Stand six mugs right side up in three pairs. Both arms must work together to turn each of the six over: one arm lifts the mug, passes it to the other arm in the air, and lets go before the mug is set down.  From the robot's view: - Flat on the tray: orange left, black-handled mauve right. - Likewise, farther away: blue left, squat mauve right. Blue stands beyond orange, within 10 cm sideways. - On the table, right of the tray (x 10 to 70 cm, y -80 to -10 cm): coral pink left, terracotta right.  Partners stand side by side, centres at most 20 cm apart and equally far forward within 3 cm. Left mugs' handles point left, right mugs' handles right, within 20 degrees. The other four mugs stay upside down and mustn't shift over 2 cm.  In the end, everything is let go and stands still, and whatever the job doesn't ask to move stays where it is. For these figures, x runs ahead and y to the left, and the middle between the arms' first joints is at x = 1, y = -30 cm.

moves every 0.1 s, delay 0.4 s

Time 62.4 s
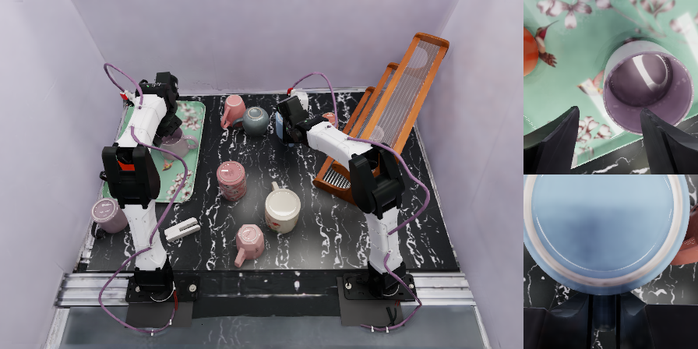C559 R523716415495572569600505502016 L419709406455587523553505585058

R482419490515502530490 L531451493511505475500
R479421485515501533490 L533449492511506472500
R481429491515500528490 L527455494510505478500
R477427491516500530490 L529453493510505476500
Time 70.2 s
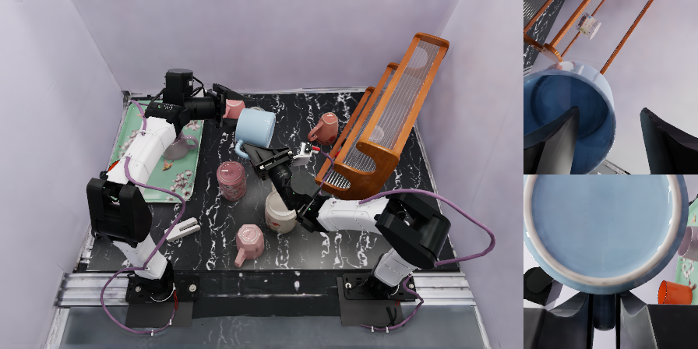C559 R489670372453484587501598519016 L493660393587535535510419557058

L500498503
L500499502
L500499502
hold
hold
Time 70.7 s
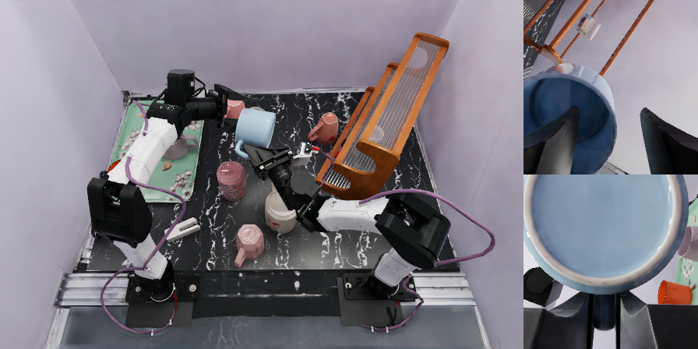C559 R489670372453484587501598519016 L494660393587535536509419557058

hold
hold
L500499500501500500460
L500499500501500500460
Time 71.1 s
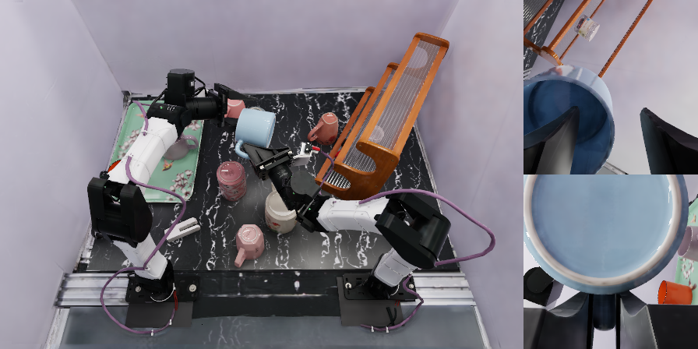C559 R489670372453484587501598519016 L494660394587535536509418557058

L500499500501500500460
L500499499500500500480
L500499499500500500486
R500502500 L500499499500500500494
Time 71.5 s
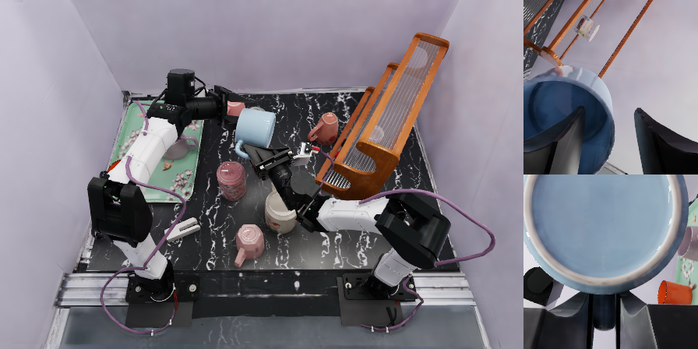C559 R489670372453484587501598519016 L494660394587534536509418556019

L500499499500500500494
L500499499500500500494
R500503500500500498530 L500497499
R500505500500500498530 L500495499
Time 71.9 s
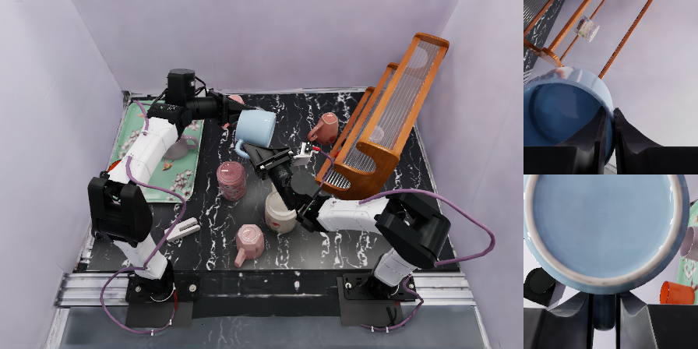C559 R489670372453483587500598519016 L494660394586534537509418556007

R500508500500500498527 L500491499
R499515501499500497500 L501484497
R501521496498500495500 L501477496502502497494
R505524492498500496500 L501474496502503497494
R506525491497500495500 L490475499507503499494
R505525492496501494500 L479474502513503500494
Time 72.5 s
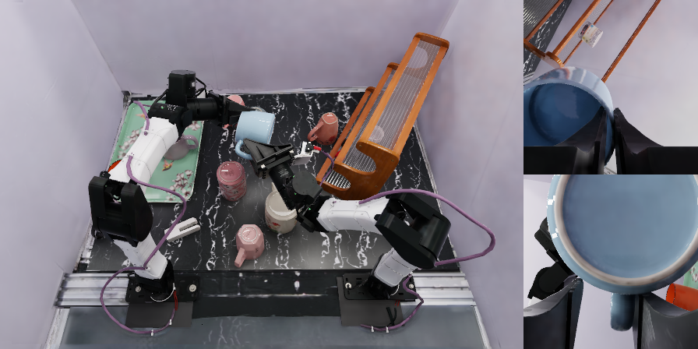C559 R490668371454480586497598521045 L493662395585537537510419558007

R502520493497500494500 L467481503518504502494
R502517493497500495500 L457486505522505503494
R502517493497500494500 L458488503523507502494
R502513492497500496500 L458492501524509505494
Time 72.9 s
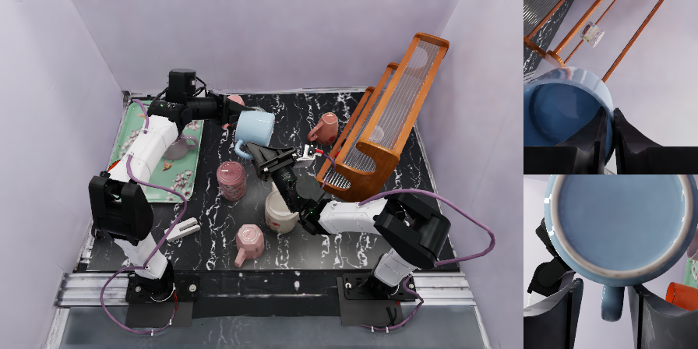C559 R492670370454479586497597522045 L493662395584539537512419558007

R502513492497500496500 L459496498523511505494
R502518493496500494500 L465498495520513505494
R502522493496500493500 L464497493520514506494
R502523493496501493500 L462494492521515508494
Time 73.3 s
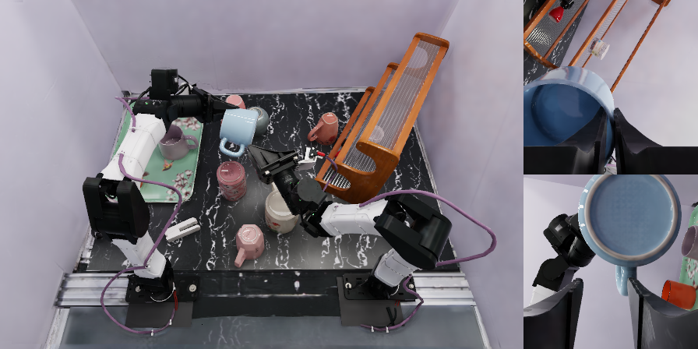C559 R493670369454478586497597523045 L479664399581539545517412545007

R502522493496501493500 L468486490519514506494
R502521492496500493500 L466482488520515508494
R503521492496500493500 L466483485520515510494
R503520493496500494500 L474483484516514507494
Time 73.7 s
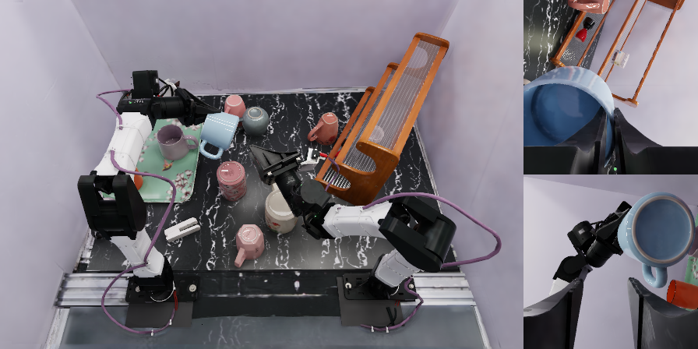C559 R494669367454477586496597523045 L466671401579542545530410532007

R502521492496500493500 L470486483516514508494
R502523491496500493500 L467488482515514510494
R502523493496500493500 L476486485513512507494
R503522492496501493500 L471486484514511509494
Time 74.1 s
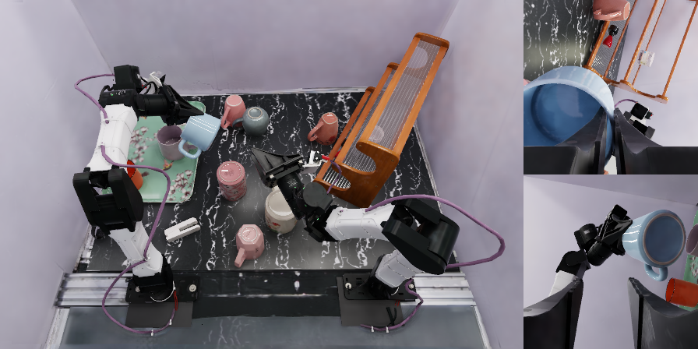C559 R495669365454477586495597523045 L454671401576547546545412515007

R504522491496501493500 L468488482514511512494
R503522492496501493500 L476487485512509509494
R504521491496500493500 L469489486513509512494
R504521491496501493500 L466492484513509514494
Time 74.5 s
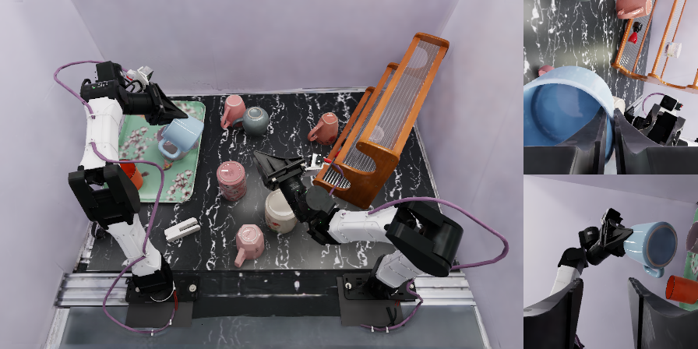C559 R496670363454477586495597523045 L443672399573552544558418501007

R505523489496500493500 L461492484515510517494
R505523488496500493500 L455493485516510520494
R506522488496501493500 L455496485516511521494
R506522488496501492500 L456499487516512521494
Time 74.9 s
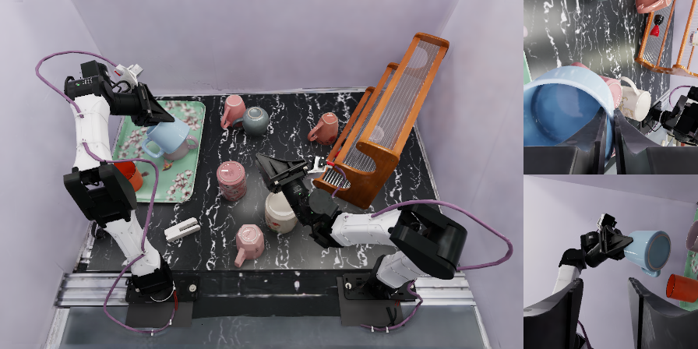C559 R498670361454477586495597523045 L434673397569557545567427490007

R505519488496501492500 L459505490516514521494
R505517490496501492500 L460508493516515521494
R503517493495501491500 L462513500516517521494
R500519495494501490500 L464518506516518520494
